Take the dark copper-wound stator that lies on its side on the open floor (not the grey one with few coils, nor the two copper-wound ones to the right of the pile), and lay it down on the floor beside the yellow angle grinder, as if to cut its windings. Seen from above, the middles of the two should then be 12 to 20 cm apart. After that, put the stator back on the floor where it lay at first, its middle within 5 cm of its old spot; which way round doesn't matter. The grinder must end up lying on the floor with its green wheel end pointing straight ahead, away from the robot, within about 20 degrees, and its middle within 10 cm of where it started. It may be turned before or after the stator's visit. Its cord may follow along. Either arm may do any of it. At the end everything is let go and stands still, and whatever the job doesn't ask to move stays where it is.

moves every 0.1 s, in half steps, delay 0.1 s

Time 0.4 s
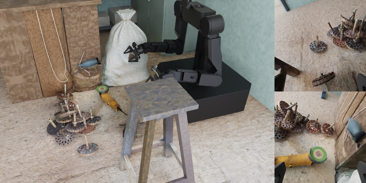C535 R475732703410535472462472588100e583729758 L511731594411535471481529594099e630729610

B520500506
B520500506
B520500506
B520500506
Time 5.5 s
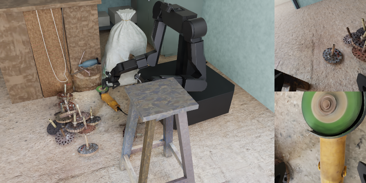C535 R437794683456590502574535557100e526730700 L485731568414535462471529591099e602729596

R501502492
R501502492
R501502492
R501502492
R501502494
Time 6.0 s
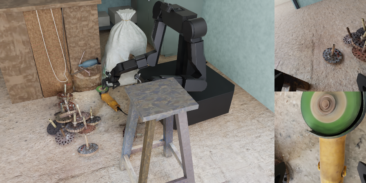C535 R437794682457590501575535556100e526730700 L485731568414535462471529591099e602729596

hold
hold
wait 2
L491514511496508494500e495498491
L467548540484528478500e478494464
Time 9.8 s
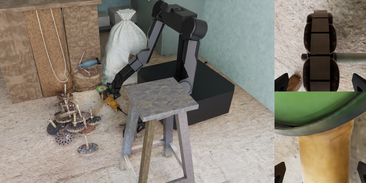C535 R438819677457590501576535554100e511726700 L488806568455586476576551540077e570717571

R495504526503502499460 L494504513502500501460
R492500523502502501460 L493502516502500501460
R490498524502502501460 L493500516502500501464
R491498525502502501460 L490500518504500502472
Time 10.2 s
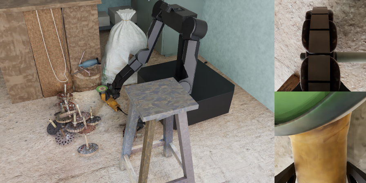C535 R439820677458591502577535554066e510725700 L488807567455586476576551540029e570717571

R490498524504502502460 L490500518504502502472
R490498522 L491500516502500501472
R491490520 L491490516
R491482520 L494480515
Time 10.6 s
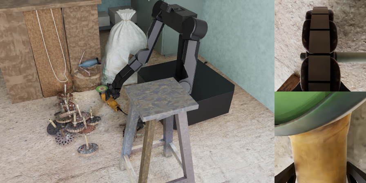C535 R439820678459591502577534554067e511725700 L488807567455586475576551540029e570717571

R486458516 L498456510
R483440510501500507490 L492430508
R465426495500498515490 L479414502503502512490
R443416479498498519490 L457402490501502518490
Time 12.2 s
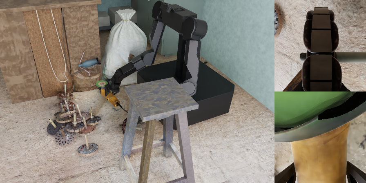C535 R438809680459591502577534553067e519729701 L488794569455586477576551539029e576715567

L503504503
L503504503
R497500497500492500490 L495504526501506498490
R492500492500486500490 L488504547501512498490
R488502493500480500490 L478502569500518500490
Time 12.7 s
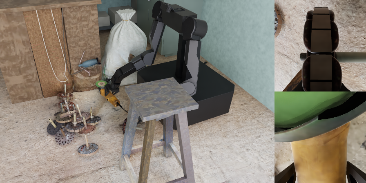C535 R438809679458591500575535556067e518729702 L488794570456587477578550538029e575715567

R490506493501478498490 L463496584501520503490
R490506493503478497490 L453490593505522504490
R491506492503478497490 L449484591504522506490
R492506488501476498490 L450482583500520504490
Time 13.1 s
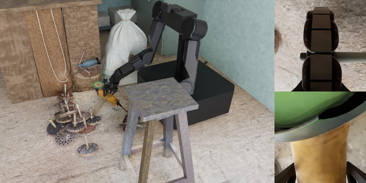C535 R435808677458590494565535567067e515728705 L485796583455587483583548529029e571717570

R494506489501476498490 L454484580500520504490
R500508496502486496490 L466488557500514504490
R503508499502486496490 L468490562501516503490
R504506495500480496490 L468492569499518502490
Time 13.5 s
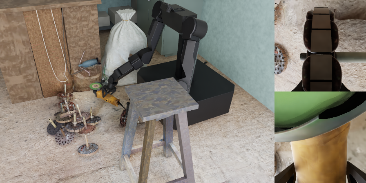C535 R433808675459590488555535576066e512727707 L480795595452587489585549520029e565718574

R502506495501478498490 L462492582501520503490
R503508499501488498490 L466492568504514502490
R507508499502486496490e486494516 L466494568502514501490
R509508495502480496490 L468498567499516502490
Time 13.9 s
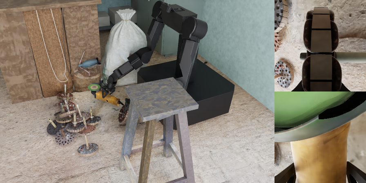C535 R432808673460590483544535583066e510726710 L476795606451587494586550511029e560718577

R507506494501478498490 L468498567499518502490
R513508495500476496490 L466496581502520501490
R519510495502472496490 L463494589500520500490
R517510501503482497490 L468492573502514501490
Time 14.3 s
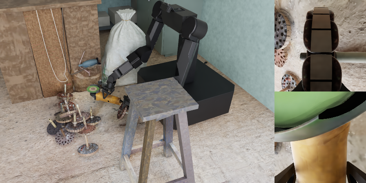C535 R433808670464590475527536589066e507725713 L472795616451587499587549500029e554718581

R525512502502480496490 L469496571501514503490
R531512498500472496490 L469504570499518502490
R538512497502470496490 L474522563500514500490
R540512498501470498490 L477532558500510500490
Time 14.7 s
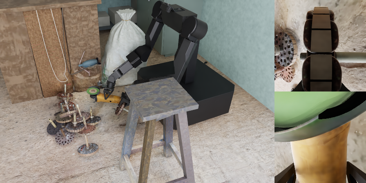C535 R436808668471591469506534594066e507724717 L467797628450586505586550491029e546718588

R541508496499474497490 L485536539500506500490
R540506498499476497490 L492536523
R537506496498478499490 L495530511
R534508497501482498490 L495526511
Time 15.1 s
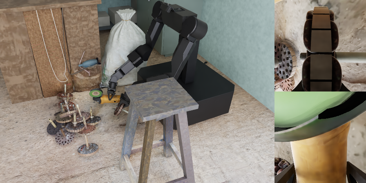C535 R442808666477590464489534593066e507724721 L466803631450586507586551490029e543718593

R531518498499484497490 L492512518
R532528497497486497490 L488500527
R526542505500494496490 L484492532501506503540
R520552513503500493490 L486492531499506502540
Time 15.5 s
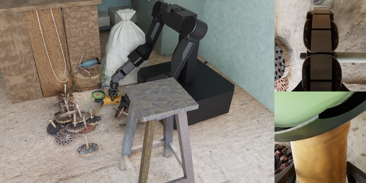C535 R446810664481589460475535590066e507724722 L466807629451587506586550490031e542718595

R514542508503504493490 L492496527500504500540
R509530500501506494490 L512512523500504496540
R513520486496504494490 L527510514498502495526
R514514482496504494490 L536504498496500494512
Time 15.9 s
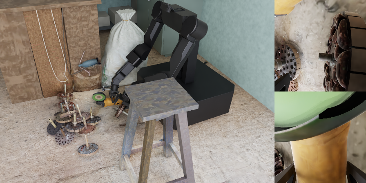C535 R446817668481591462475533591066e503722720 L461802634447585508584553489093e541717595

R516510483498504495535 L555488489499500493500
R517508486498504495535 L568474484
R521510487498504495531 L571474488
R550534505501504487510 L571482492
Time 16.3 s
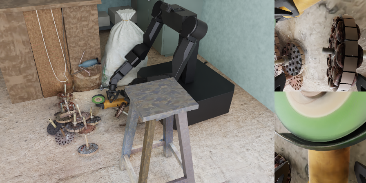C535 R440812664477589460473534590095e501721719 L466794633447585506584553488094e545718590

R573554519504504482500 L554502495501500494500
R566552524505504485500 L540518494501498494500
R544516524505504489500 L535530489498498490500
R515474511 L538534488498498490500
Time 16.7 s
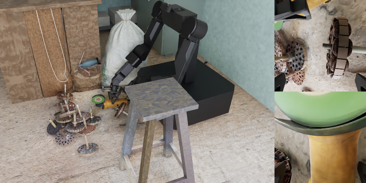C535 R447816665482591462476534591100e504723719 L469789634446584508583555488094e550719586

R489430495495498507500 L538534488498498490500
R476408500494498508500 L538536488498498490500
R474420504496500509500 L530530487500498491500
R479424502500498511500 L516518488498498495500
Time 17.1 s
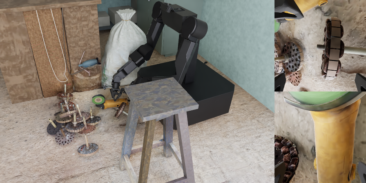C535 R450808666485591462477534591100e511725725 L472791634447585508584553488094e551719586

R487424499503496508500 L508510492
R488422497502494510500 L506508496
R487446501502496510500 L506508496
R487458499507494510500 L503506497
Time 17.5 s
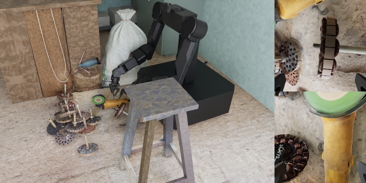C535 R449795665483591463476533591100e514726728 L473792633448585507584552488094e552720586

R495464498512492507500
R494462493509492508500
R492466494507492510500
R491472496505494509500
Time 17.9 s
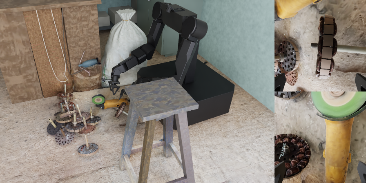C535 R449790663482593468471526592100e514726729 L473793633449586507585552488094e552720586

R491478500504496506500
R491478500507494505500
R489478500508494506500
R486476496508494508500
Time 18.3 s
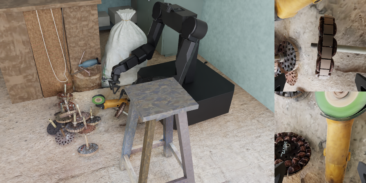C535 R450788663482594471469522592100e514726728 L473793633449586507585552489094e552720586

R483472495507494510500
R481474494503496508500
R482478496499498506500
R483482499
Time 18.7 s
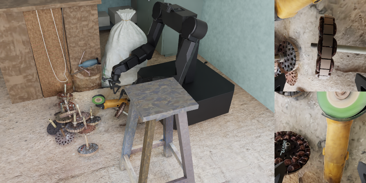C535 R450787662480595474466518592100e513726728 L473793633449586507585552489094e552720586

R485484500
R485484500
R485484500
R487486501
R491492500
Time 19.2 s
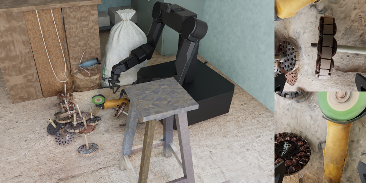C535 R448785662479594474466518592100e512725728 L473793633449586507585552489094e552720586

hold
hold
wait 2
L493516501500504500500
L485534504500508500500
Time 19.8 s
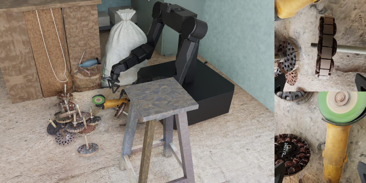C535 R448785662479594474466518592100e512725728 L473793633449586508585552489094e551720587

L478550499496512498500
L463544504497512501500
L460532498495508502500
L468528493496508500500
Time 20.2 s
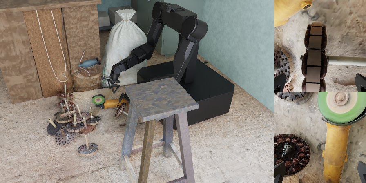C535 R448785662479594474466518592100e512725728 L471804635450586512584551483094e546719591

L479518493496506500476
L479506488495502502476
L478494495498502504460
L479488497498502504460
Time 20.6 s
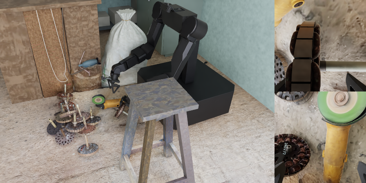C535 R448785662479594474466518592100e512725728 L470809634451586513584550481063e542718594

L481486498497502503460
L493494495497502501464
L497496501498502499472
L498498499498502499472
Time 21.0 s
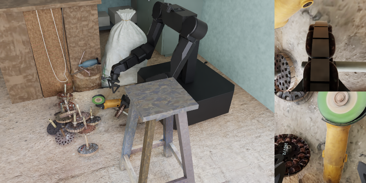C535 R448785662479594474466518592100e512725728 L467807635450586513583552480029e541717595

L496496498500502500472
L496486498
L497478501
L498454499
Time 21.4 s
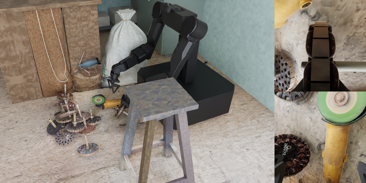C535 R448785662479594474466518592100e512725728 L468807635452587512584550479029e541717594

L490428498
L478414510507500509490
L455402524509500515490
L436408538513500521490
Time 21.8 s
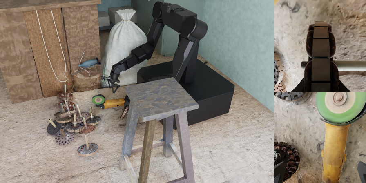C535 R448785662478594474466518592100e512725729 L477805628460591506588540476029e545717588

L428414556516502524490
L431422553515502522490
L439432545513502519490
L440434541512502518490
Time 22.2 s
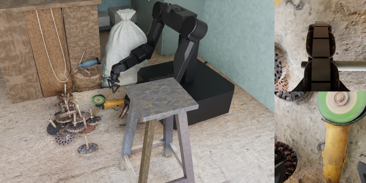C535 R448785662479594474466518592100e512725728 L476803628458591507588542477029e546717586

L438434541512502518490
L445440537511502516490
L456454525508502512490
L472472509503500508490
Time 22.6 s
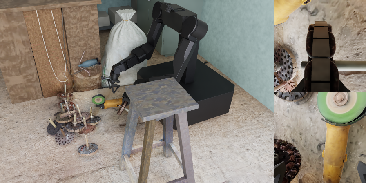C535 R448785662479594474466518592100e512725728 L471797633453588511585548478029e546717587

L492492494
L504506491
L507506494
L505506493
